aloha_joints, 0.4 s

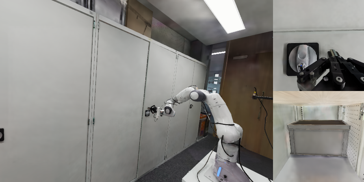R joints -2 30 -2 -103 139 126 -58, 821 52 525, 88 48 3, -1 -4 100, 0. Camera -156 972 854, 81 -58 -8, -57 -82 9
[-0.032, 0.518, -0.040, -1.800, 2.429, 2.196, -1.021, 0.00]

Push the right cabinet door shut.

[-0.004, 0.565, -0.043, -1.720, 2.473, 2.284, -1.059, 0.00]
